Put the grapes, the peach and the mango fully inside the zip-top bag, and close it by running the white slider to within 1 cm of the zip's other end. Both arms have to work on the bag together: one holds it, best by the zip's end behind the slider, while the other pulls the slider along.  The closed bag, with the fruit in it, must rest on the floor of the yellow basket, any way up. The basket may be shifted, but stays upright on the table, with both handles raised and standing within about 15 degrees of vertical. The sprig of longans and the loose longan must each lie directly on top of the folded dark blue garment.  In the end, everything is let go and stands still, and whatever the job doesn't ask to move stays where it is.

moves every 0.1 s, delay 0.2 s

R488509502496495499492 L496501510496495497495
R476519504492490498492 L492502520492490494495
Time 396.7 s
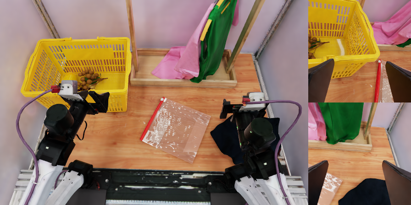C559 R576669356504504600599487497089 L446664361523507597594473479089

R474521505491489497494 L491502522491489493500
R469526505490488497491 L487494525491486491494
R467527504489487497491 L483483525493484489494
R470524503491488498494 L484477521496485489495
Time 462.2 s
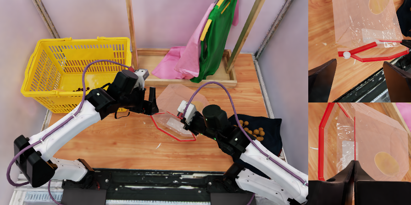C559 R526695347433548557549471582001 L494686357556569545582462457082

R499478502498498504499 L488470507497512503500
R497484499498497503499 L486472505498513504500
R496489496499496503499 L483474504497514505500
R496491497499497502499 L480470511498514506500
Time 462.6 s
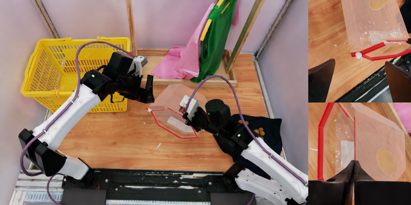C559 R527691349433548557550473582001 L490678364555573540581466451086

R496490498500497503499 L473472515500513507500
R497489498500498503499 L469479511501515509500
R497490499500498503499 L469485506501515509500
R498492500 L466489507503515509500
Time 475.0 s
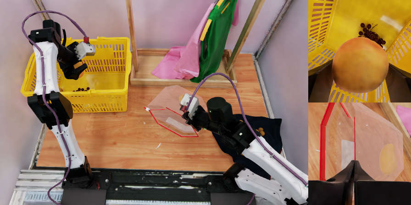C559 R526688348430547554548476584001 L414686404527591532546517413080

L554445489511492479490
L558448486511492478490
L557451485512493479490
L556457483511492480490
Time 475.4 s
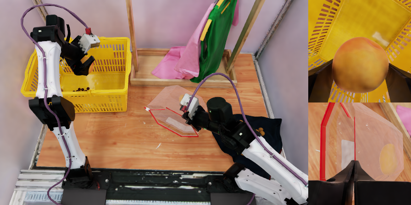C559 R526688348430547554548476584001 L426678402538584538555512418080

L554464485511491481490
L555470484510491481490
L555472484510491481490
L554470485511491481490
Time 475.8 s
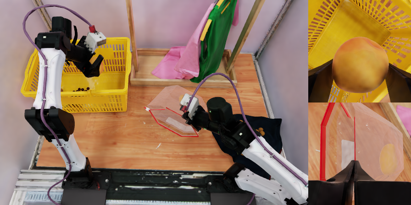C559 R526688348430547554548476584001 L440674395545578543564506423080

L552469485511490481490
L539470492511492484490
L538471492511492485490
L538472492510491485490
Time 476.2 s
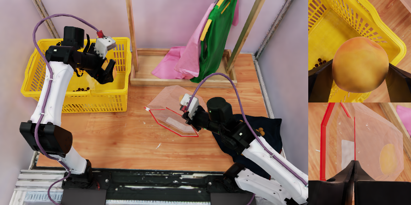C559 R526688348430547554548476584001 L454673387551572547570498428080

L544476485509490484490
L537473489510493487490
L533473488511492487490
L532474488511491487490
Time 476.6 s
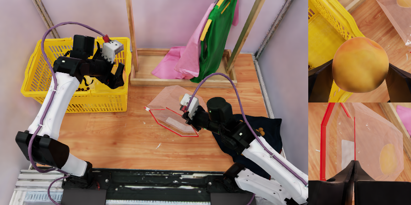C559 R526688348430547554548476584001 L465673381554567551574492433080

L538480481510491486490
L540481475510493486490
L536481475511492487490
L533483475511492488490
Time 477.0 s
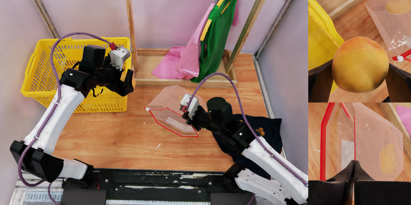C559 R526688348430547554548476584001 L473674375554564555577489437080

L524480486510493489490
L523481486510493489490
L523483485510493489490
L527488476510493489490
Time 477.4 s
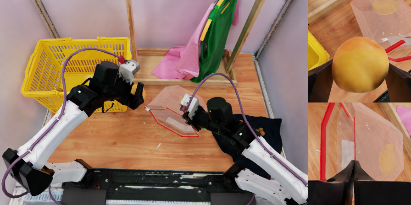C559 R526688348430547554548476584001 L482676365555560558578487439080

L524483480509495489490
L522481483510494488490
L523482484510492488490
L527487476509493488490
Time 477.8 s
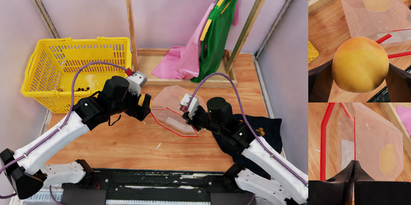C559 R526688348430547554548476584001 L488680356555559559578488439080

L524484481508494488490
L521483484508492487490
L522483483508491486490
L525486477507492486490
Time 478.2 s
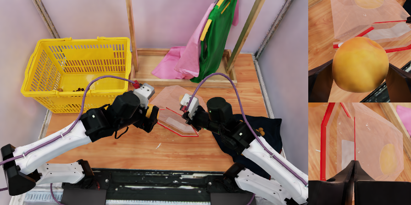C559 R526688348430547554548476584001 L495684347555557562579490439080

L523484480506494486490
L519483487506492486490
L517483491505492487490
L518486489504493488490
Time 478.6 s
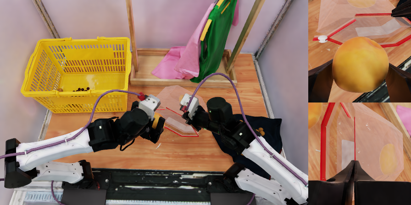C559 R526688348430547554548476584001 L500686339555553565580490441080

L517488490503495489490
L515489493503494489490
L513488495503495490490
L513487495503496490490
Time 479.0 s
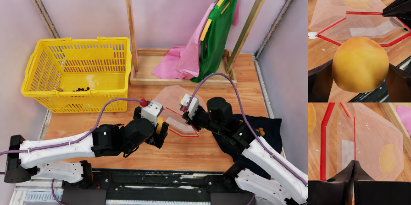C559 R526688348430547554548476584001 L503686335554550568581489443080

L512487495503496490490
L512487494502497490490
L512487493502497490490
L511487496502497491490
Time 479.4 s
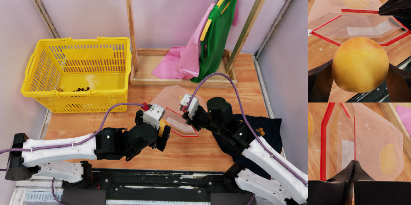C559 R526688348430547554548476584001 L505687333554548569582489444080

L509487498502497491490
L508486500502497492490
L507486500502498492490
L507486499502498492490
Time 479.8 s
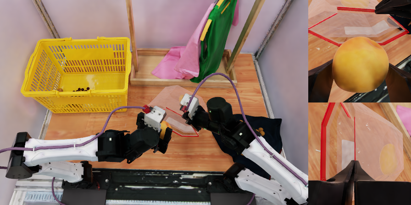C559 R526688348430547554548476584001 L506688332553548570583489445080

L507485499502498492490
L506487499501499492490
L504489500501499494490
L502492501500499496490
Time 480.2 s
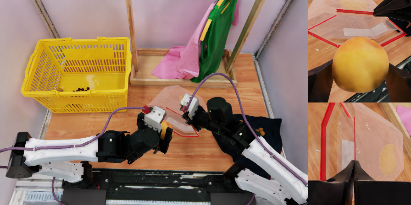C559 R526688348430547554548476584001 L508686332554545571583486445080

L500495500
L499497500
L499497499
L499497499
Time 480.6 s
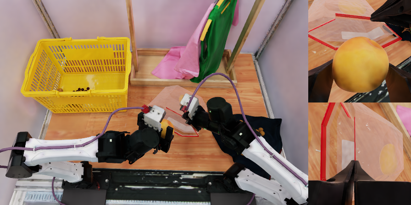C559 R526688348430547554548476584001 L508685332555543572583484446080

L499498499
hold
hold
hold
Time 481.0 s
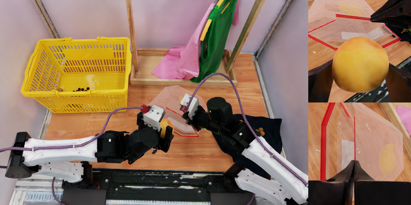C559 R526688348430547554548476584001 L508684332555542572583483447080

hold
L506508507501501500490
R500500500499500501499 L512517514
R500500500498500501499 L518525520502501499490
R500500500497500502499 L521534524502501500490
R498502498495500503499 L522538523
R497503496494499504499 L522535521502502499490
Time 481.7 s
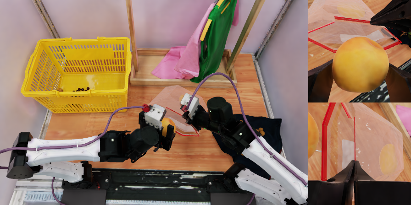C559 R527688349430547554549476584001 L511689336555541573583483447080

R495505494493499504499 L520534518502502498490
R494507492493498505499 L518535517502502498490
R492513488492498505499 L514538512
R489518484491498506499 L510539509501500499490
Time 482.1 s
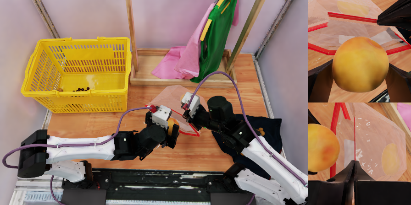C559 R527689349430548553551480584001 L515698340555541573583483447080

R488518482492498506499 L506537505
R487514483494498507499 L504533503501498498490
R488509485496498507499 L502528503501498498490
R490501491499499506499 L501519503501498498490
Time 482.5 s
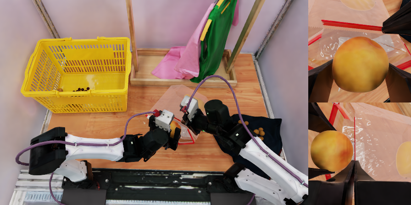C559 R526697345430552549551489585001 L517710342555541573583484447080

R491500493499499506499 L501516504501498497490
R492500494500499505499 L501514504501497497490
R493503494500499504499 L500516504501497498490
R493504493500499504499 L500517503
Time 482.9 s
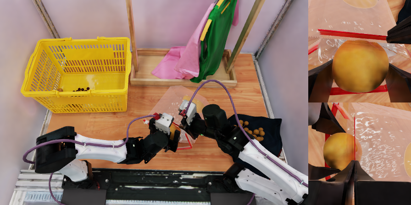C559 R524700343428551547551493586001 L518715342554539574584483448080

R493503494500499503499 L499515503
R494502494500500503499 L500514502501498498490
R494502494499500503499 L500514502501498498490
R495502495499499503499 L499512502
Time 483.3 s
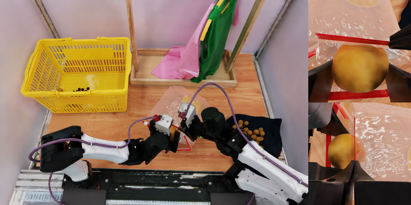C559 R523703341427550547551494586001 L518719343553539575584483449080

R496500496499499503499 L499510501
R497498496499499503499 L498508501
R497498496499499503499 L498508501
R497498496499499503499 L498508501
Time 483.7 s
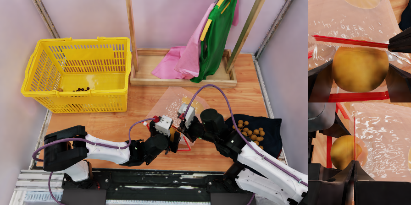C559 R522703341427550547551494586001 L518720343553538576584482450080

R497498496 L498508501
R497498496 L497508501
R497498496 L497507501
R497498497 L497506500
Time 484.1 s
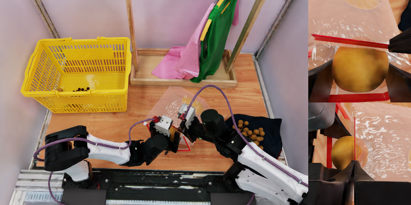C559 R522703341427549547551494586001 L518720343554537576584481450080

R497499497 L496506500
R498499497 L496505500
R498499498 L497504500
R499500498 L498503500
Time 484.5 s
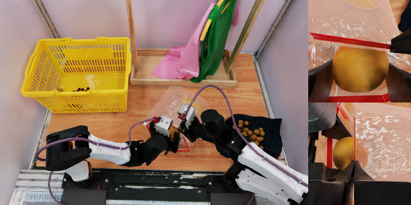C559 R522703341426549547552495586001 L518721343554537576584480450080

R499500498 L498503500
R499500498 L498503500
R499500498 L498503500
R499500498 L498502500
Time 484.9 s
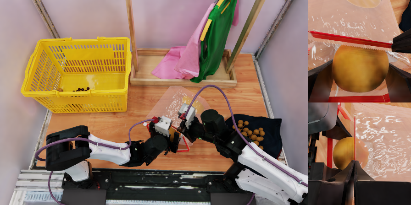C559 R522703341426548547552496585001 L518721343553537576584481450080

L499502500
hold
hold
hold
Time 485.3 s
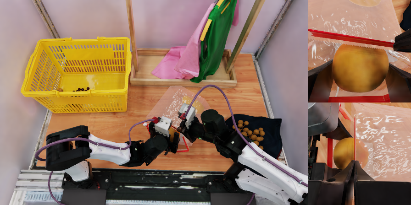C559 R522703341426548547552496585001 L518722343553538576585481450080

hold
L500499501500500500514
L500499501500500500510
L500499501500500500509
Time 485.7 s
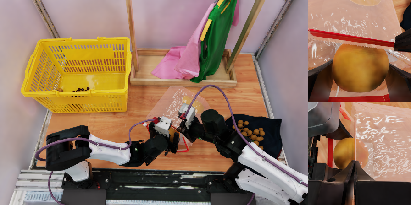C559 R522703341426548547552496586001 L518722343553538576585481450080

hold
hold
hold
hold
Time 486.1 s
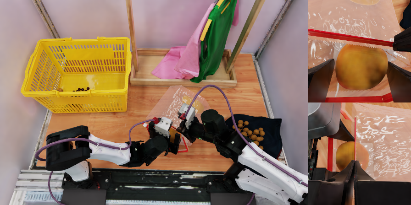C559 R522703340425548546551496586001 L518722342553538576585482450088

L493490491
L486482481
L483479477
R502501502 L478473473
R503500506502503499499 L478471473
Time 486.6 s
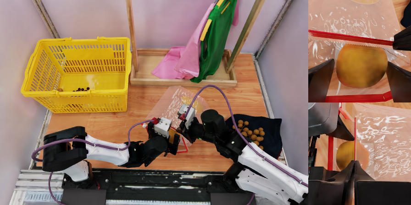C559 R521703339424548544549498587001 L516720340553539576585483450088

R503499507502504499499 L481476477
R503499507502504499499 L479472487498500500500
R503499507502504499499 L477470497496500502500
R503499507502503499499 L482473500496500502500
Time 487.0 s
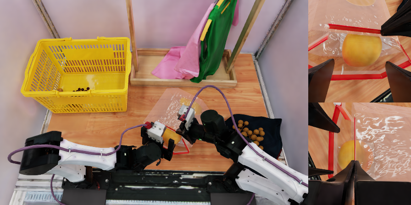C559 R521703338424549543548499588001 L510712333553538576584483449089

R502492509502503499499 L488465509495502500500
R502486511 L492461516494503500500
R502479513 L490458523493504501500
R501480511 L496463514495506499500
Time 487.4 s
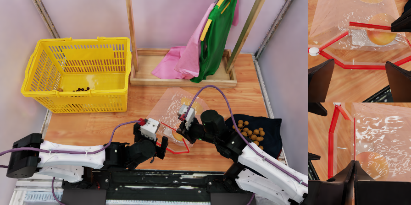C559 R521703339425549544549498587001 L502707334549543576586487451089

R502478512 L498463512495508500500
R501480510 L497465512495510502500
R501477511 L495458520494509502500
R500479508 L497459518496508500500
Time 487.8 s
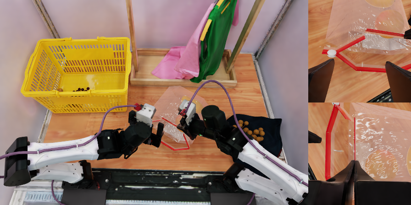C559 R522698343427549547552497585001 L497699342546551572587488452089

R500480507501496500499 L498462515495509501500
R499479506501496500499 L498466514495511502500
R499476508501496500499 L495463520494510503500
R498478506501496501499 L497465517496509501500
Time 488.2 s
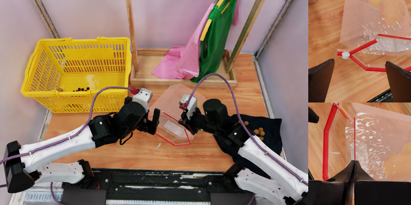C559 R523694346427549548553496585001 L493690350545556570587489452089

R498479506501496501499 L498464516496510501500
R499479506500496501499 L497465515495511502500
R499476508500496501499 L494460522495510502500
R499478506501496501499 L496464517497509500500
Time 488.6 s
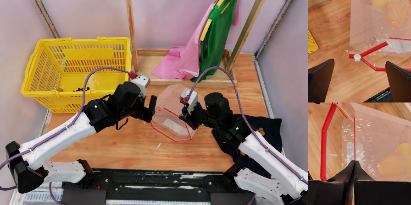C559 R523689349428549548553495585001 L489683357544563564587490451089

R499479506501496501499 L493468515497510501500
R499480506500496501499 L488472515497510503500
R499478510500496501499 L483468522497509504500
R500478513500496501499 L477472525499509504500
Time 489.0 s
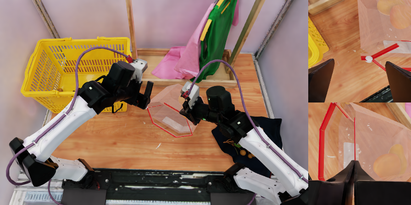C559 R524684351428549549553495585001 L485676365542569560586491449089

R500480514501496501499 L474478521499510505500
R500481514501496501499 L471484519500511506500
R499486509501495501499 L483485512501510504500
R499486510501495501499 L483486513502511503500
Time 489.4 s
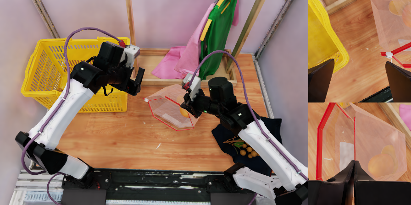C559 R525679356428549549554495584001 L474671374537574556586496449089

R499486512501495501499 L481486515502511504500
R500485517501496501499 L474485521503510504500
R499486514501496501499 L478486520504508503500
R499487513501495501499 L479488518503509503500
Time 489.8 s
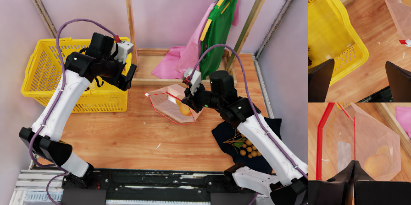C559 R525677361428550549554494584001 L465670379533579552584501445089

R500487513501495502499 L479487518503510504500
R500485517501495502499 L474485524504510504500
R500487513501496502499 L479487520504508503500
R499487513501495502499 L479489518504509504500
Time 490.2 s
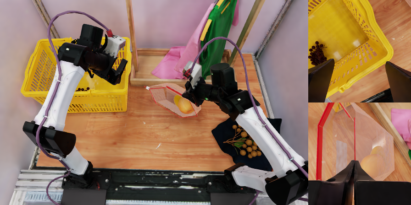C559 R527675367429550549554494584001 L453670387527582550582508443089

R499487512502495502499 L478490519503509505500
R500485515502495502499 L473489524504509505500
R499487512502496501499 L479490520504508504500
R498486508501495501499 L479497517502508505500
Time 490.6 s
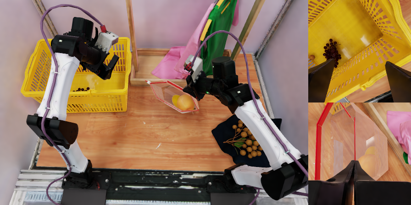C559 R527673371429550549554494584001 L445670392523584548579513440089

R498486506501495502499 L479500516501508507500
R499485507501496502499 L474501520501507509500
R499485505501496502499 L468509521499505511500
R499485503501496502499 L468515519497504513500
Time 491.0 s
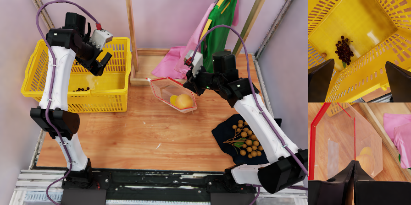C559 R527671374428550549553493585001 L436672397518587545575517437089

R498485500501496502499 L470517517496504514500
R498484499501496502499 L470519516497504515500
R498484499501496502499 L470520516498504514500
R498484499500496502499 L470521516498503514500
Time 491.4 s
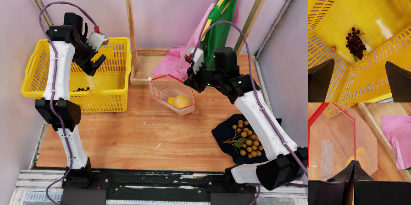C559 R528669376428550549553493585001 L424681402506593537571522433089

R498485499500496502499 L473529516499502511500
R498485499500497502499 L476537517499502509500
R499486499501497502499 L478541515500502507500
R499486499501497502499 L481536516505502504500
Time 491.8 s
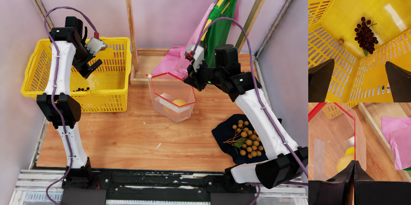C559 R527666376428550548552493585001 L416689403495595531567526430089

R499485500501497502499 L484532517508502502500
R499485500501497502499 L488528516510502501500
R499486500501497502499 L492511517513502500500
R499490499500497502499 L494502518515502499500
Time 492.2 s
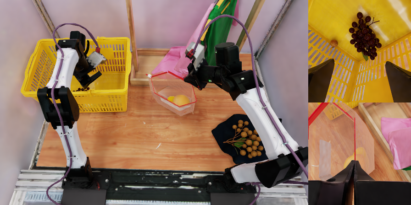C559 R527664376428550548552493585001 L410708402490597521565522428089

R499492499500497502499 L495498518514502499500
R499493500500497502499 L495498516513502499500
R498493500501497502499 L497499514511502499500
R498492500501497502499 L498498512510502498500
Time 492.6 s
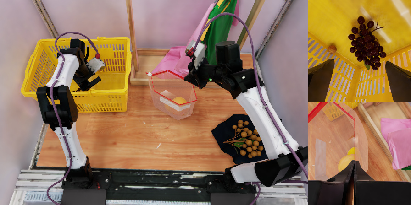C559 R527663376428550548552494585001 L407716403489597524565525428089

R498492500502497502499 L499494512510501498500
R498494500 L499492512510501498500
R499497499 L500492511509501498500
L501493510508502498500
